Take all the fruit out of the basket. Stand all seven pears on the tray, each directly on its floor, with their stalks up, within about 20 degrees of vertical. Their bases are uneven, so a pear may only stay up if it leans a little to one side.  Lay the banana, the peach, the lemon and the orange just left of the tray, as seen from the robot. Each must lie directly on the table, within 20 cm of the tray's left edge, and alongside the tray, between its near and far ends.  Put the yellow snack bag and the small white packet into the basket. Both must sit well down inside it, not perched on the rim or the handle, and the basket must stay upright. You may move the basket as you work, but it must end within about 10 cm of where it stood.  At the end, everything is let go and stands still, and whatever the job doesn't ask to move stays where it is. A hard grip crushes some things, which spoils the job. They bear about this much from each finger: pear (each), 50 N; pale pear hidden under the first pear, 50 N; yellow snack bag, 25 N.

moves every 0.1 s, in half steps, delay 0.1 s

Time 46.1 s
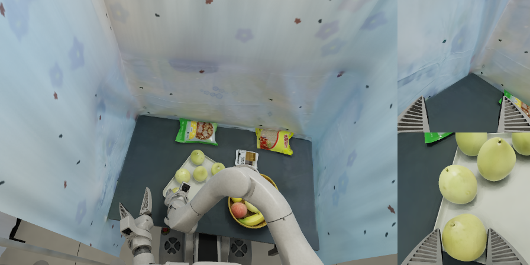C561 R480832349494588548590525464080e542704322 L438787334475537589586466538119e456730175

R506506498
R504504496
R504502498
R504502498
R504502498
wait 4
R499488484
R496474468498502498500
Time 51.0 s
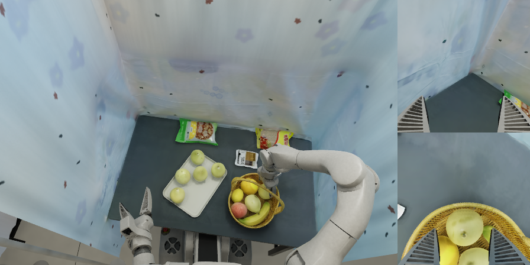C561 R587826352513599494539489409085e615683310 L438787334475537589586466538119e456730175

R508542496
R506536496
R504530494
R502516494498498500493
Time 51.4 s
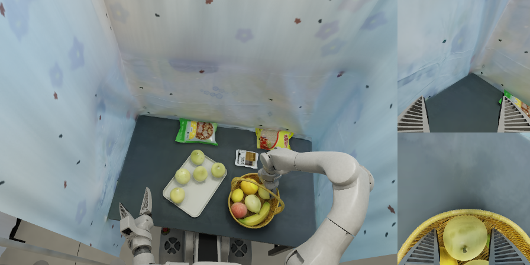C561 R589834352513599493539489409085e615688311 L438787334475537589586466538119e456730175

R498506496498498500493e506514498
R496502498498498500487e508512498
R496502498500500502487
R498500498500500500487
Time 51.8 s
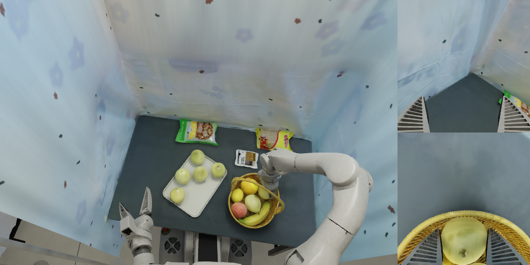C561 R589835352514599493541488409075e616690311 L438787334475537589586466538119e456730175

R496500498500500500493
R496500498500500500493
R498492498500500500493
R498484496
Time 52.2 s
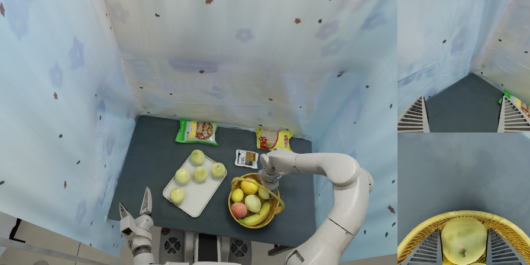C561 R589835352514599493541488409075e616690311 L438787334475537589586466538119e456730175

R494466498500498500490
R494452498500494500490
R479436515500486500490
R463424528500476502490
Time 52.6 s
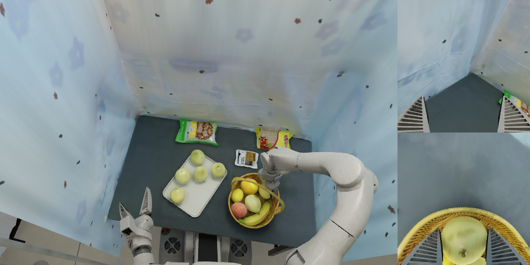C561 R589828351515599493543487411075e616685310 L438787334475537589586466538119e456730175

R439420551502464502490
R425422564504458502490
R407442561502458502490
R397462551498460502490e420476540
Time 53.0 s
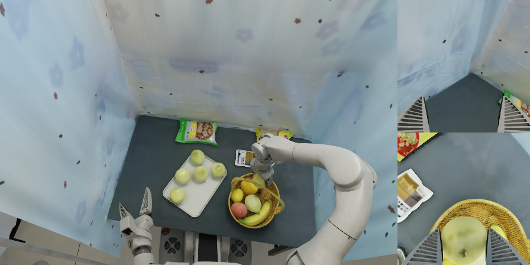C561 R577814361515599498564489424075e610678312 L438787334475537589586466538119e456730175

R388486540496464502490e408488545
R382500532496466504490
R375512515492468506490
R378518500490470507490e418530536
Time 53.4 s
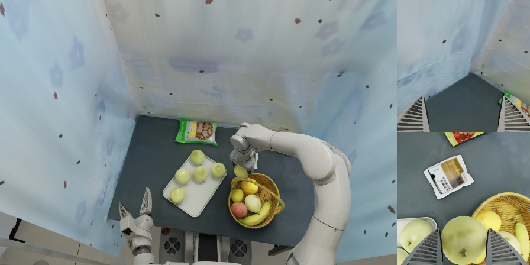C561 R554810370513599500580490442075e594678320 L438787334475537589586466538119e456730175

R381524478486474507490e419526528
R382526460484476509490
R387532442481478511490
R394536429479482511490
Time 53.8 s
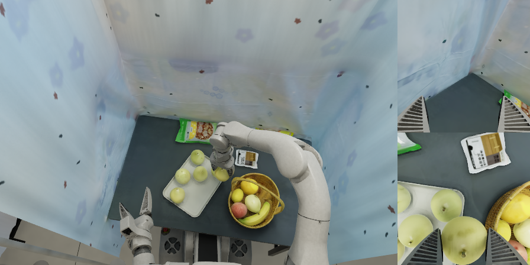C561 R531815367508599493590490457074e580685325 L438787334475537589586466538119e456730175

R410552433481486511490e443544513
R423568440484488509490e442548509
R452564462490490505490
R473558473494496504490
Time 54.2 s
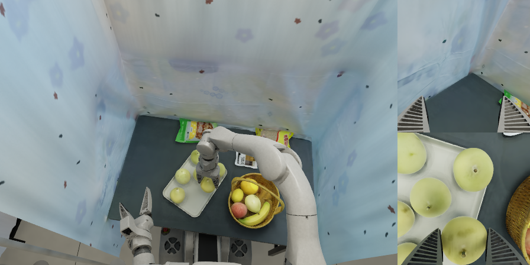C561 R516825356503599483594491467074e571694328 L438787334475537589586466538119e456730175

R489534487
R496512492
hold
hold
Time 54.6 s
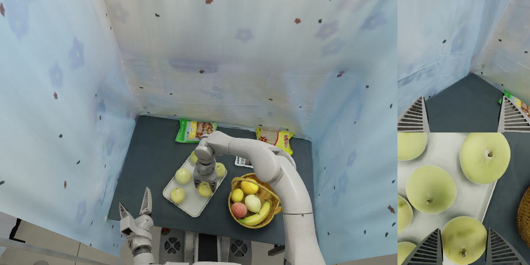C561 R513831354502598481594492468074e569701329 L438787334475537589586466538119e456730175

hold
R498510500494500500490
R498522502490500503490
R494522494492498502490
R491516490494498502490
R492512492
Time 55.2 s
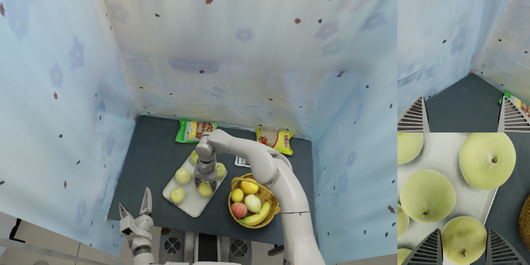C561 R514835355502598478594491468074e568707329 L438787334475537589586466538119e456730175

R494510494e486500499
R494504494498500502515e486492499
R492496498500498502515
R494496498500500500511
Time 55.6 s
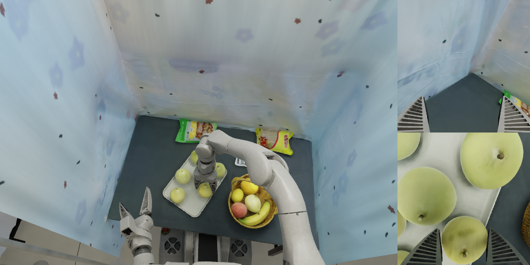C561 R513837354501597477594491468081e567708329 L438787334475537589586466538119e456730175

R498496498
R500496498
hold
hold
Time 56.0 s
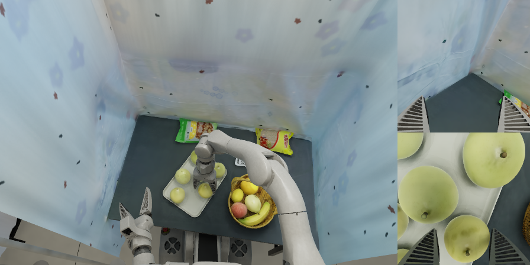C561 R513836354501597477595491469087e566707329 L438787334475537589586466538119e456730175

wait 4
R500482498
R498462498
R498440502502506502500
R498426500504510502500
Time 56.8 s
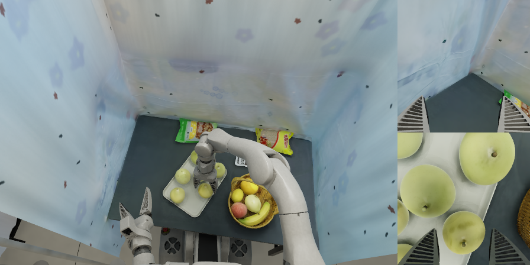C561 R514832353502597476594490468087e568702328 L438787334475537589586466538119e456730175

R514412501510524501500
R528402499514538503500
R548416498520550501500e543344450
R560436495522556501500e541360438
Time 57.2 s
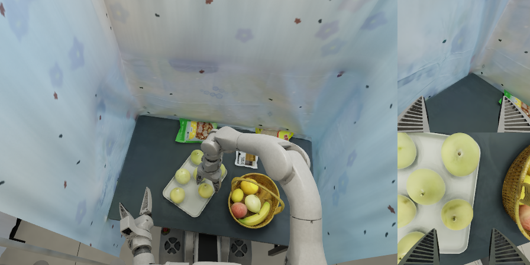C561 R517816351495598482585495448087e574680324 L438787334475537589586466538119e456730175

R559454479524554501500
R554466465526554503500
R551482449526552505500
R549494437526550505500
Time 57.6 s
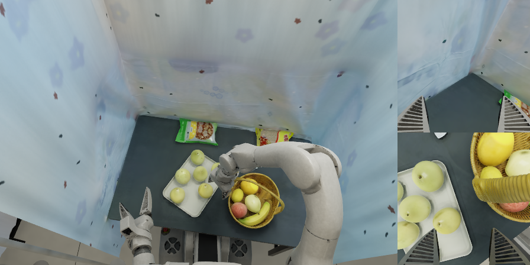C561 R527809345489599502557508418087e581658313 L438787334475537589586466538119e456730175

R543502434524544505500
R535506434522538505500
R537510442520536505500
R541512448520536505500e515528519
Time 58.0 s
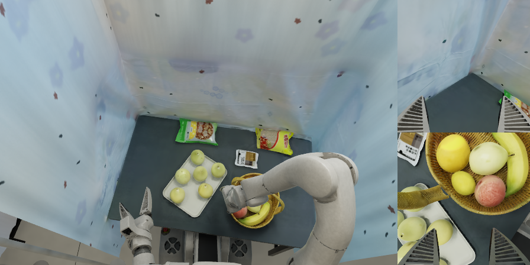C561 R536809333489597523526526407087e585653307 L438787334475537589586466538119e456730175

R548516455518538505496e520544531
R556520457516540507500
R570522468518546509500
R583526476516552509500
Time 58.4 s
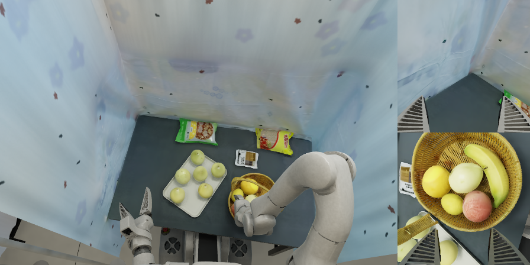C561 R549811327496591542497541409083e590661312 L438787334475537589586466538119e456730175

R587534485516552509500
R588540493516552509500
R558546501511536509500
R531546512506522508500
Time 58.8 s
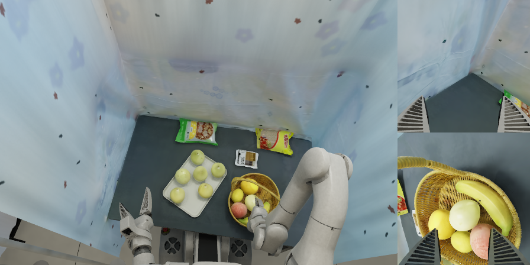C561 R568817327508585553465552422083e599677318 L438787334475537589586466538119e456730175

R513526511502510504500
R500510502
R496502502e506508500
R496502504
